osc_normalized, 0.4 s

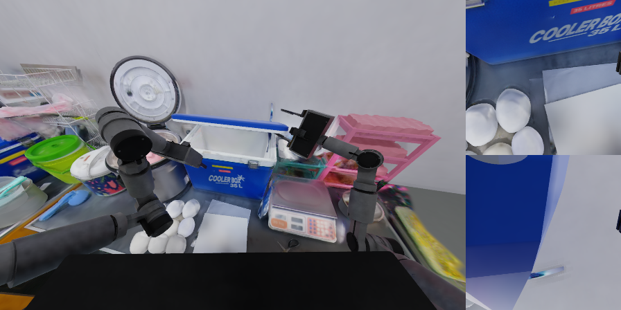R 659 -207 494, 81 58 -2, 17 -21 96, 92. L 524 152 381, 50 -21 -84, -39 -92 0, 92. Base. Camera 139 -2 746, 77 -1 -64, -1 -100 0

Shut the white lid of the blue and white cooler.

[-0.249, 0.007, -0.282, -0.261, -0.180, 0.006, -1.00, 0.000, 0.000, 0.000, 0.000, 0.000, 0.000, -1.00, 0.000, 0.000, 0.000]
